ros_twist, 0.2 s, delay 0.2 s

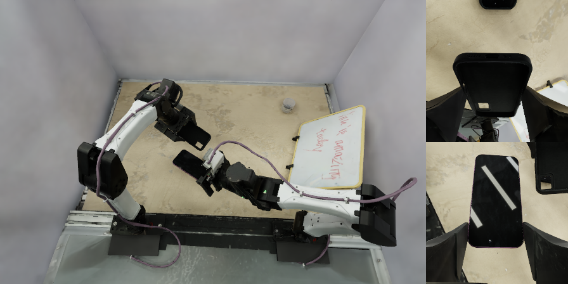R 158 53 183, 49 80 -35, 86 -51 4, 72. L 337 134 170, 27 -19 -94, 77 -54 33, 75. Camera -126 7 910, 49 3 -87, 4 -100 -1

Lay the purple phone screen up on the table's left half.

right_twist: {linear: {x: -0.002, y: 0.004, z: -0.133}, angular: {x: 0.04, y: -0.02, z: -0.01}}
right_gripper: {position: 0.031}
left_twist: {linear: {x: -0.002, y: 0.001, z: -0.001}, angular: {x: 0.00, y: 0.00, z: 0.00}}
left_gripper: {position: 0.034}
